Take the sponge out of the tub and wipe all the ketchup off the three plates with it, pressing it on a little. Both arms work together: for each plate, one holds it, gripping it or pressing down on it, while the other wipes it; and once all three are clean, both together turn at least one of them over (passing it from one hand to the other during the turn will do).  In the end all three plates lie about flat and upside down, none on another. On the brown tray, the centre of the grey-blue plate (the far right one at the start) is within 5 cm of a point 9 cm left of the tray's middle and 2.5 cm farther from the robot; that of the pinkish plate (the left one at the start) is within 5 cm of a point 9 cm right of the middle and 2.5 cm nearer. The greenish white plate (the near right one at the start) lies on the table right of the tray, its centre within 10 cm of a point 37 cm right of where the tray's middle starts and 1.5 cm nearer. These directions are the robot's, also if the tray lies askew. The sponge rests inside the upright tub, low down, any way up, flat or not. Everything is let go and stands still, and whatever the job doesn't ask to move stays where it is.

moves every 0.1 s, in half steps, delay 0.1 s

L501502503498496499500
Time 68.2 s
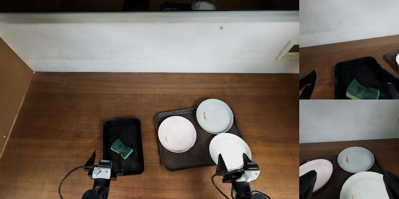C561 R573688293498510600600509501093 L453688295505512599599511494093

L501506503495494497500
L500512509490484493473
L494516512486472488473
L489520517480460486487
L479516519480448483500
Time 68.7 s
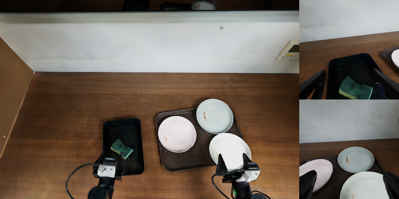C561 R573688293498510600600509501093 L458694297504522598600507494067

L474504520482442482500
L471496521485438481500
L473492522488436480500
L479492523489438477500
L484494523491440478500
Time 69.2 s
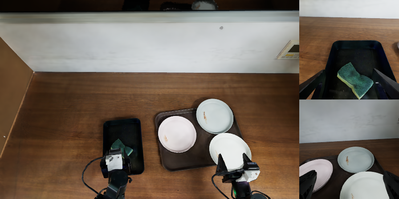C561 R573688293498510600600509501093 L457701300478543588597504522067

L487494525494440477500
L495494527495442475500
L501494530498444474500
L507494530498446472500
L509496531498448472500
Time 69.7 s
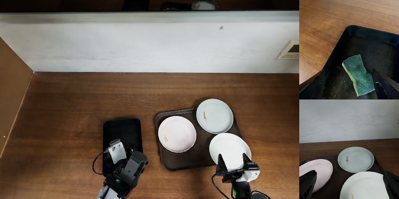C561 R573688293498510600600509501093 L456707302456561566585505552067

L509492527506462479500
L511496526506466479500
L507502522499468484500
L509506522496468482500
L505500521501476485500
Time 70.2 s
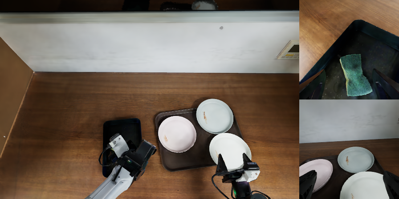C561 R573688293498510600600509501093 L458709305449568552573502569067

L506500519500478487500
L504504518497478489500
L506506519495478488500
L504504518497480489500
L504502518498482490500
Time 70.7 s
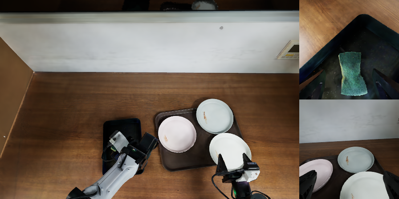C561 R573688293498510600600509501093 L459711306448574543564501577067

L503500515501486494500
L501498512502490496500
L499496511502494496500
L499494511
L499494511
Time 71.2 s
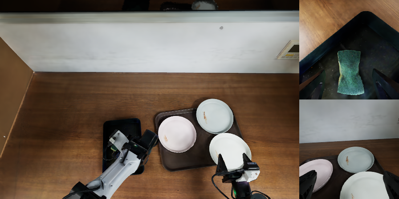C561 R573688293498510600600509501093 L460712306448576540561500579067

L498492513
L498494508
L497498505
hold
hold
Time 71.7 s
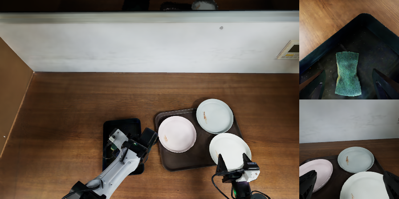C561 R573688293498510600600509501093 L460711308448576540560499580067

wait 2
L500510500
L498520499499498502500
L497544496
L496558495
L489552486
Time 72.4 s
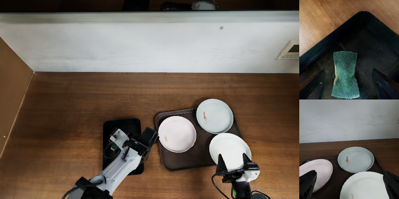C561 R573688293498510600600509501093 L461715310449576540559497581067

L486552479495498506500
L488548485497498505500
L488548485497498505500
L487542482496498507500
L486528484497500505500
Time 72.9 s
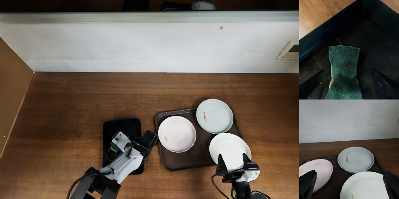C561 R573688293498510600600509501093 L460723309448576539558499581067

L488524485
L488524485
L488526485497500505500
L486528484496500507500
L488524485497500505500
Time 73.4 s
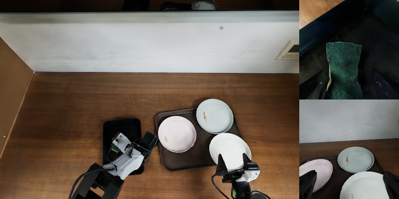C561 R573688293498510600600509501093 L460727309448576539558498581067

L488520485497500505500
L488518485497500505500
L488516485497500505500
L488514485497500505500
L488512485
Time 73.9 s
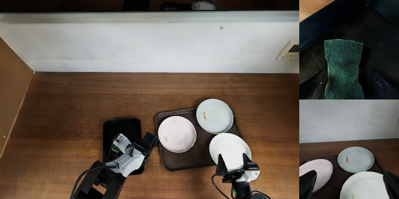C561 R573688293498510600600509501093 L460728309448576539558499581067

L488512485
L490508488
L494502495
hold
hold
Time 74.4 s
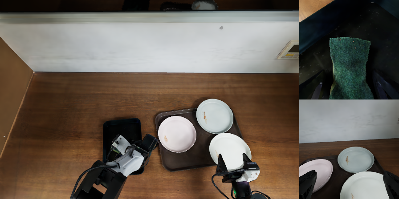C561 R573688293498510600600509501093 L459730307446575538558501581067

hold
hold
hold
L500500500500500500466
L500500500500500500466
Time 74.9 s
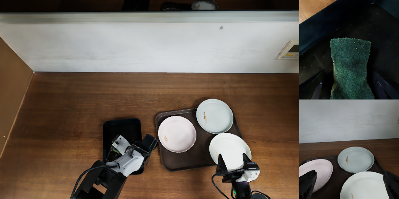C561 R573688293498510600600509501093 L459730307446575538558501581050

L500500500500500500483
L500500500500500500489
L500500500500500500489
L500500500500500500489
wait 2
R497500501497500501460 L501494503
R497500501493498501460 L503486504
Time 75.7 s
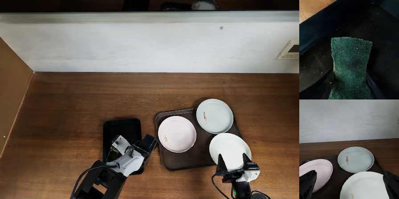C561 R573688293498510599600509501073 L459730307446575538558501581044

R494498504486496502460 L505458507
R488488505482494504475 L509430513
R482470509482492504486 L520402526510504494490
R481466511483492507500 L530388538516508490490
R482468509488492505500 L527408530513508493490
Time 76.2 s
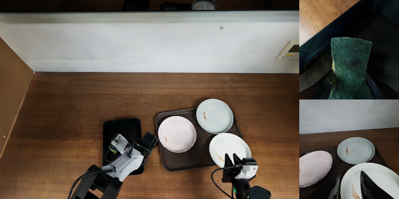C561 R572692294496527596599510501029 L458720306444575536558504581044

R480472512487492507500 L541426530508520493490
R476472517485490508500 L554438530506532496490
R473474522479488510500 L571442532505546496490
R474474525478488509500 L582448537505552496490
R472476528479488510500 L586456537503558495490
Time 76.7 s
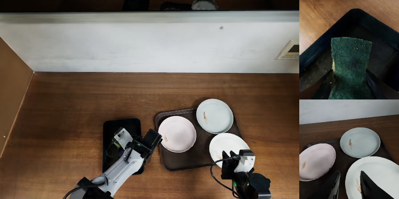C561 R569693297492544589599514502029 L466712310452574547571501570044

R468476531479488510500 L589462537502560496490
R468482533479490510500 L589466532499562497490
R468482536479490510500 L587470527498562499490
R469488538479492510500 L587474522496564498490
R470490541479492510500 L590478521498564499490
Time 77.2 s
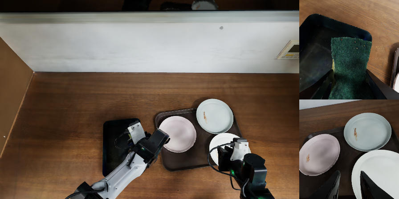C561 R565696302486563577598518503029 L481709318472574562590499543044

R467494542479492510500 L589482519497566501490
R467496544478492509500 L590486517497566501490
R466502545478492509500 L589494514495566502490
R465506547478492509500 L592500513495568502490
R466512545477492511500 L596508515495568502490
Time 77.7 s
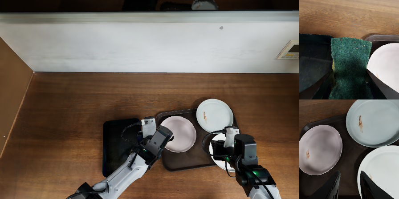C561 R561701310482577561598521501029 L494707323495573569600498510044

R464516544477492511500 L599508517496570503490
R462520544479494510500 L598504519497568501490
R464520540482494509500 L596494520501564498490
R469512534487496509500 L586484517503554495490
R472508528489496508500 L575482516503546495490
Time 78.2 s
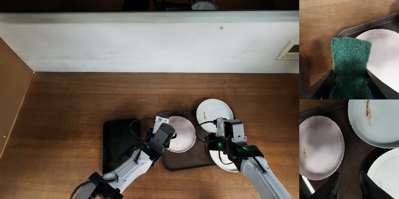C561 R557710316479587545597524499029 L507712325516575564597500475044

R473504527492496507500 L566482516503540495490
R474504525492496507500 L561482518504536493490
R477502522493496505500 L554480517504530493490
R478500520495498506500 L550478517504528493490
R479494519499498506500 L543474517505522491490
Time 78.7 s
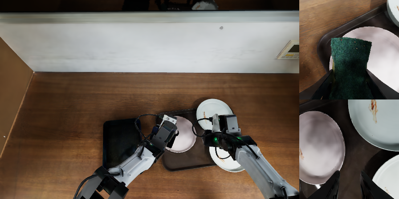C561 R555714318477590537597525498029 L514714326525576560592501460044

R480494517499498506500 L541474516505520491490
R479496519497496505500 L541476516505520491490
R481498520495496504500 L543476517505522491490
R482496518497496505500 L537476516505518491490
R484490514502498505500 L532472516505514491490
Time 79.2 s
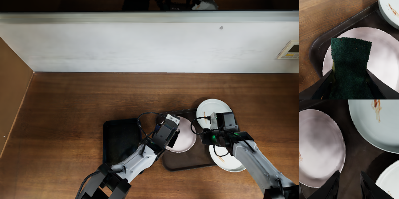C561 R554716319477591533597525497029 L517715327530576558589501454044

R484486514504498506500 L529470515505512491490
R485486512504498505500 L529470515505510491490
R485486512504498505500 L527472514505510491490
R485486512504498505500 L525472513505510491490
R486486513 L520478510504508493490
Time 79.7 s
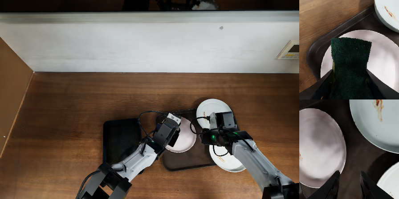C561 R553716320476591533596526498029 L519713328533575558587500451044

R493490510 L513486505502504496490
R495496504 L508492502
L504498500
hold
hold
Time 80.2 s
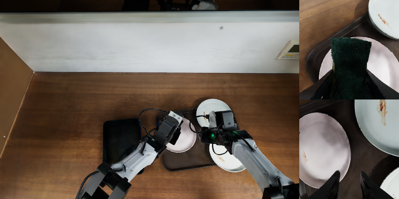C561 R552714321475590535596528498029 L520711329535573558586498450044

hold
R497516505
R493530510500498500500
R487554512
R484572510494496499500
R485572508492498498500
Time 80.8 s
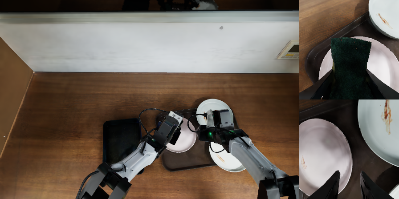C561 R550719326474589537596528501029 L520712329535573558586498450044

R488564505492500498500
R495542502
R500524500
R503512499 L497506501
R504508497 L497514501
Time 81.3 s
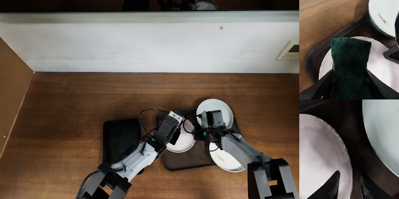C561 R548727327473590535596528500029 L520712329535573558586498450044

R503506499 L497528501
R503506499 L494542499
R504506497 L490556493
R504504497 L482568486495500504490
R504504497499500497471 L479574485493498505490
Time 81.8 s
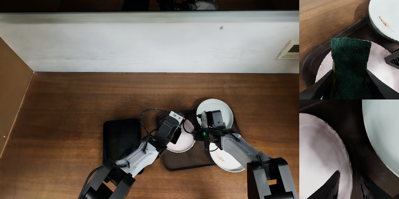C561 R548728327473590534596529500029 L522716331537571560586498450044

R504504497499500497471 L479572485493498505490
R504504497499500497492 L478566486495498506490
L476562485495498506490
L472560484495498506490
R501502498 L470560480495500506490
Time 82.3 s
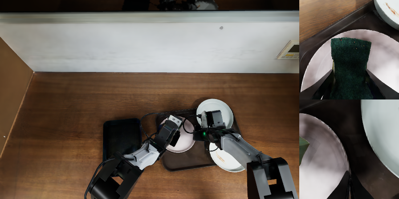C561 R548728327474590534596528500003 L522725331537571560586498450044

R501500498 L467552468495500509490
L465544458498500513490
L475536447497498514490
L480534434496498516490
L491532426493498514490
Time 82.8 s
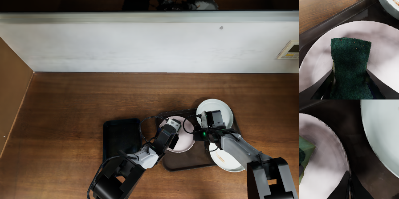C561 R548728327474590534596528500003 L521728329535569563587502451044

L499534423490498511490
L493534438486500502490
L486534448482500495490
L473534470479500492490
L463532485479502489490
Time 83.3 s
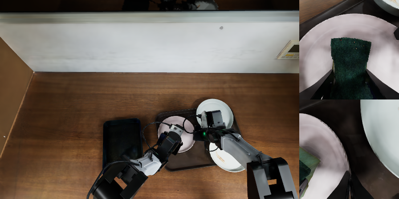C561 R548728327474590534596528500003 L523728324534569563587502451044

L460532500480504490490
L455530513484500496490
L454530519487498503490
L454530528491496509490
L464536504495496515490
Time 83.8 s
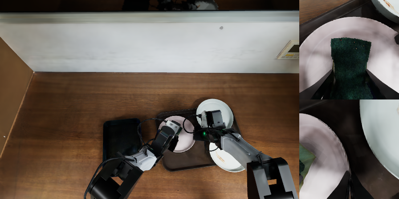C561 R548728327474590535596527500003 L520727328541570559586492449044

L475536478498498517490
L484534456498498517490
L486534444496496516490
L496534433494498512490
L504532426491500509490
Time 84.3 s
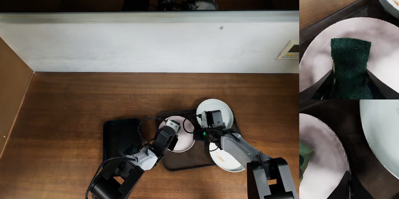C561 R548728327474590535596527500003 L520728327536569562587500450044

L512514441488500505490
L519494458487500503490
L513466475488498501490
L508446488492498498490
L507430499498498495490
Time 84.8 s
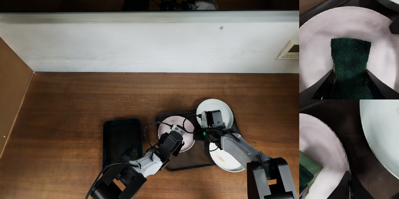C561 R548728327474590535596527500003 L523728320532576557586502450043

L512422508505498491490
L511428510505498489490
L506438505505498491490
L504446502504498493490
L504450500505500491490
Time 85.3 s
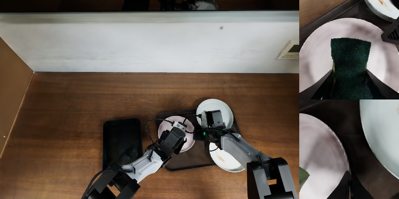C561 R548728327474590535596527500003 L524720321532576557587501450043

L504448502505500491490
L503450499504500493490
L503450499504500493490
L504450500505500491490
L504456500505500491490
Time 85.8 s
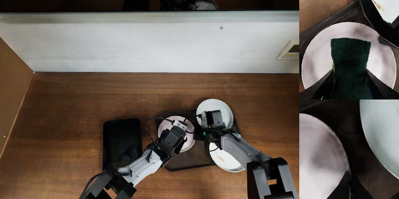C561 R548728327474590535596527500003 L524716321532576557587501450043

L504462500504500493490
L504468500504500493490
L504470500504500493490
L504470500504500493490
L504468500504500493490
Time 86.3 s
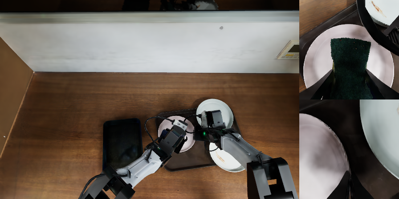C561 R548728327474590535596527500003 L524715321533575557587501450043

L503474499503500495490
L501484498
L500496500
hold
hold
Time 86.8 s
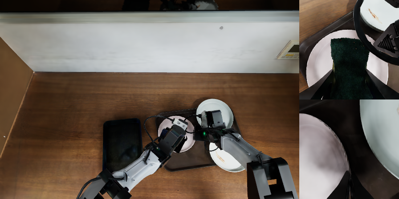C561 R548728327474590535596527500003 L524711321535574558586499450043

R501500498500500500526
R501500498499500502526
R500500500501502503516
hold
hold
hold
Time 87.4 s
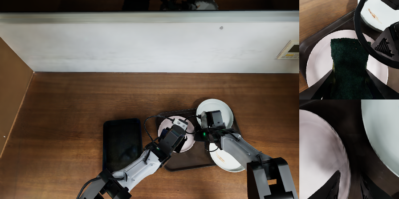C561 R548728326474591533596527501028 L524711321535574558586499450043

R502494505
R503492504
R507470504
R513448502
R525424495502504501500 L503500499
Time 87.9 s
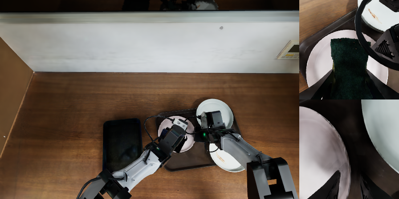C561 R548729323474592529596527499028 L524711321535574558586499450043

R538400504508506502500 L506502496500502500490
R537408516513506502500 L507500499
R547430508508508502500 L525502495498510499490
R561450491499512502500 L546500490498520499490
R564458485497512501500 L549504487496522498490
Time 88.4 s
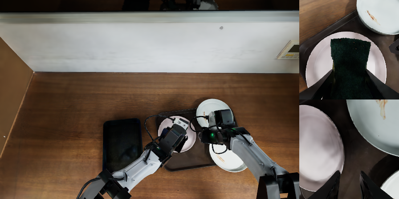C561 R556719318475594525596527492028 L527709321538572558585497448043

R567458487499512502500 L560516479495530502490
R569462479496512503500 L568526476493536505490
R568466481497512501500 L571524476494538504490
R568468481497512501500 L576522474494540504490
R573468476496512500500 L579520473494542504490
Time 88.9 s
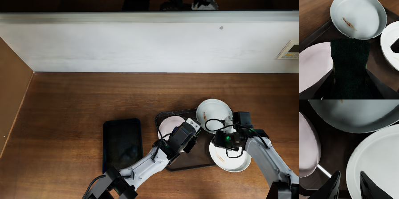C561 R570717311476595519594527479028 L540708318549573548574495433043

R569468479496512500500 L575520476496540503490
R572466483498512499500 L576520474496540503490
R576464483498512499500 L577522472496542503490
R573464485498512499500 L573522472495540502490
R575466485498512499500 L574522470495542502490
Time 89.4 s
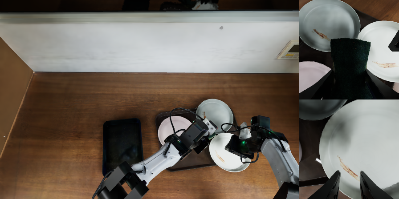C561 R583716302476597510590526465028 L556707315559573534557493418043

R577468481496512498500 L578522470495544502490
R575474480495510497500 L574522473496540500490
R570478482496508495500 L568522472497538501490
R565484484494506495500 L557524473497534501490
R560490484491506495500 L550524476497532501490
